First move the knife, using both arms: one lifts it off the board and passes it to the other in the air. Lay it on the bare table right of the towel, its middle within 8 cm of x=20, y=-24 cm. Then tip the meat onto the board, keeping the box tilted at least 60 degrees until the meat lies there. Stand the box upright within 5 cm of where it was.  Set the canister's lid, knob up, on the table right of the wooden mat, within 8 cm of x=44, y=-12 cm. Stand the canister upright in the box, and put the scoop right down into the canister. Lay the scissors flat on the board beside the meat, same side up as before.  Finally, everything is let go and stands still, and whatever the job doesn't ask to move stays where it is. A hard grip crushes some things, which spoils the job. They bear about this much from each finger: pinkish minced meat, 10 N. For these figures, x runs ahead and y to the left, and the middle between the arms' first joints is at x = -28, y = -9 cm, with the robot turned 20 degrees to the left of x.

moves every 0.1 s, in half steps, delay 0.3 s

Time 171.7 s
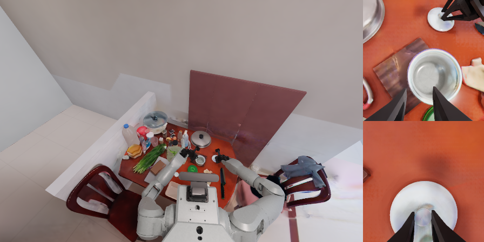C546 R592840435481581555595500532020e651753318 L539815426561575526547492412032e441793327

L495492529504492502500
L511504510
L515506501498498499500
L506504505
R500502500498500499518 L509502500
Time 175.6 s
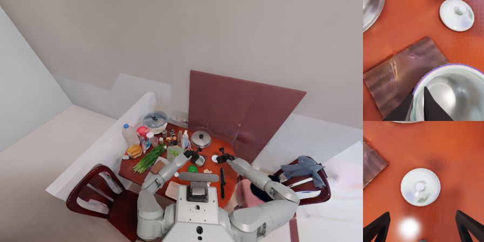C546 R597820425481582554594500533080e661742308 L544827431557577529553492416010e438786337

L500474504
L503478504
L505476503e488482516
L507470504e483478521
L503462508
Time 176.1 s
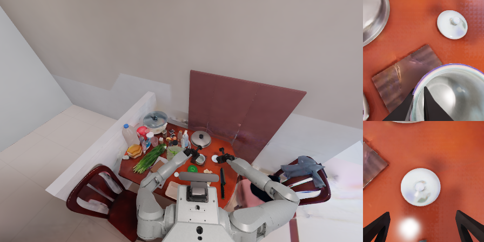C546 R597820425481582554594500533080e661742308 L544821432557577529553493416010e436783340

L503462513
L504474504
L506486501e491486513
L506488501e490486511
L504484506
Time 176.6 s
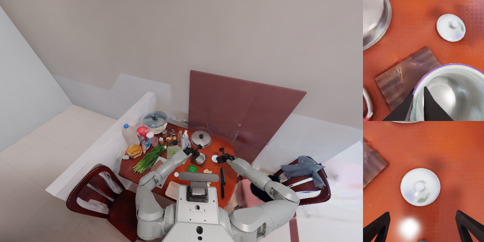C546 R597820425481582554594500533080e661742308 L544817432557577529553493416010e434781342

L503484508
L505484507
L505490503
L504494500
L504498497
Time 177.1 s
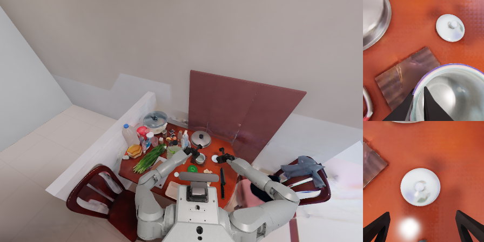C546 R597820425481582554594500533080e661742308 L544817432557577529553493416010e433779343

L503500499
hold
hold
hold
hold
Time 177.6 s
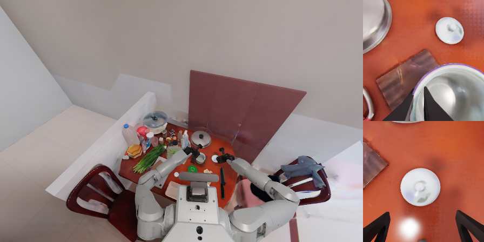C546 R597820425481582554594500533080e661742308 L545816432558576530553493415010e432779343

L495496493
L489492486
L476484468
L461482456499502502490e440484486
L452482447e426478483
L445484448
L445480453
L451486446e429480472
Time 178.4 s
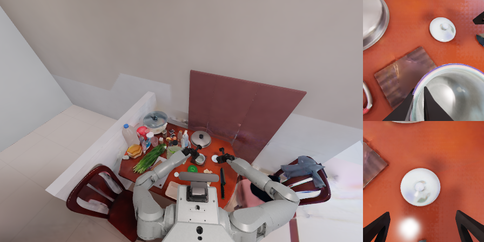C546 R597820425481582554594500533080e661742308 L542811425559575528551492415010e426778341

L453500437497502501490e426472474
L449502437
L445494448
L448496447e431468468
L451508438500502500490e428460469
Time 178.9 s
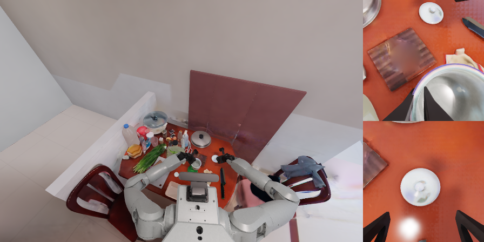C546 R597820425481582554594500533080e661742308 L531808411559576527550491414010e410773335

L446508438
L444496450
L449498446
L452506436499502502490e437454464
L451510433e439446465
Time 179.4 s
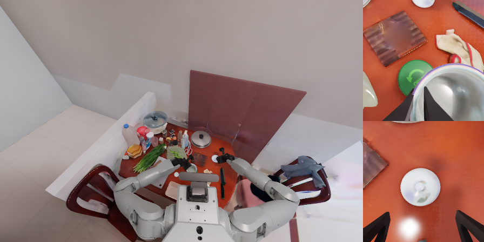C546 R597820425481582554594500533080e661742308 L519807398560576527549492413010e394766327

L445504439
L446490455
L448500447502502501490
L449508437
L448510434
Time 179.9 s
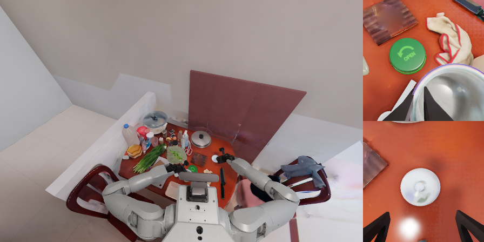C546 R597820425481582554594500533080e661742308 L509806384560575527549492413010e381757317

L449506437
L448506438
L448506438
L452516443499502502490
L459526448
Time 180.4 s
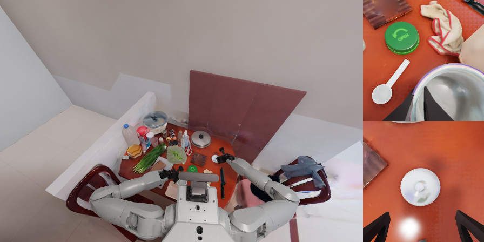C546 R597820425481582554594500533080e661742308 L498806370561575527548492413010e370746306

L469544463
L479556474
L490566484
L496564489
L504550493
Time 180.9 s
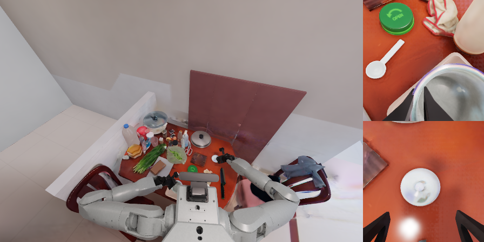C546 R597820425481582554594500533080e661742308 L487812360560575527548493412010e364737297

L505540494
L503534495
L503532495
L502528492
L504522493
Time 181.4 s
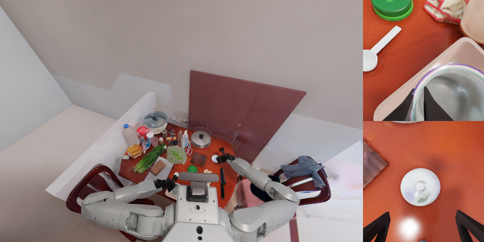C546 R597820425481582554594500533080e661742308 L486823359560576527548493412010e365741297

L503518495
L503518495
L503520495
L504520493
L504514493
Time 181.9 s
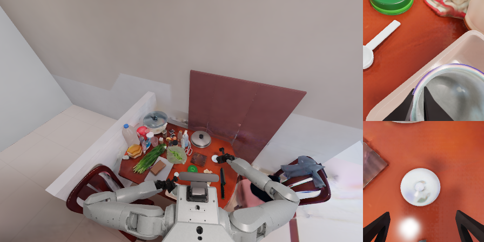C546 R597820425481582554594500533080e661742308 L486828359560576527548493412010e366743297

L504508493500502500514
L503504495500502500514
L503504495499500502513
L498506495
L498506495
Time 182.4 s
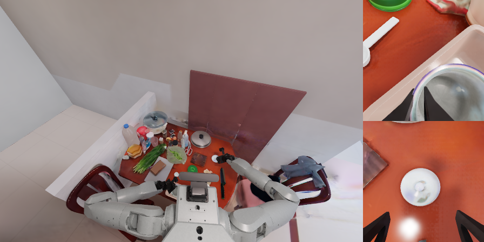C546 R597820425481582554594500533080e661742308 L487830359560575526547493412016e367745297

L497506496
L497506496
L499504497
hold
hold
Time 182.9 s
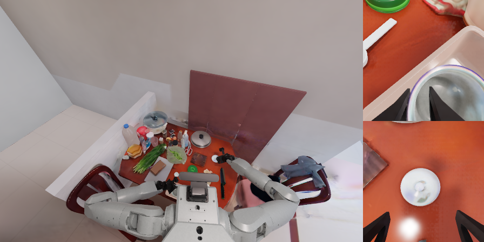C546 R597820425481582554594500533080e661742308 L487830358560576526547492412023e367745297

hold
L496482500
L492464498
L497446510500506504500
L496442521499512511500
L515454546501518516500
L530468562502522519500
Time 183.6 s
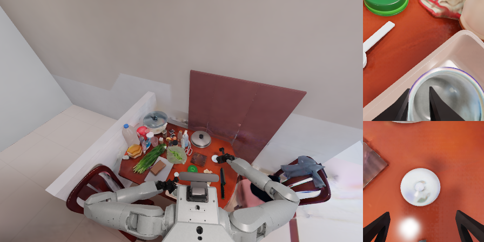C546 R597820425481582554594500533080e661742308 L488827357560576525546492412023e367745298

L544482569501524521500
L549484571503526521500
L547488572502526523506
L547492572501526525506
L544500573501528525505e566500615
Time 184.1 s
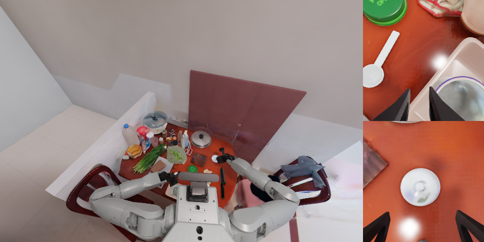C546 R597820425481582554594500533080e661742308 L491820367549586513531497405023e372747309

L540504569502526523500e565488613
L531504560502522519500e555480596
L526506555502520519500e550476588
L524504550502516514500e546476574
L520502541504512511500
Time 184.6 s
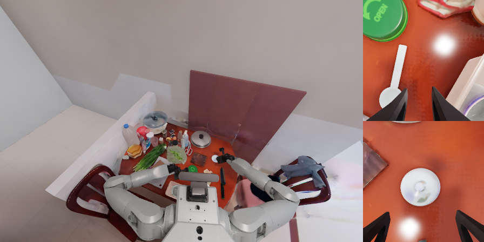C546 R597820425481582554594500533080e661742308 L499823377535594503512499401030e384751329

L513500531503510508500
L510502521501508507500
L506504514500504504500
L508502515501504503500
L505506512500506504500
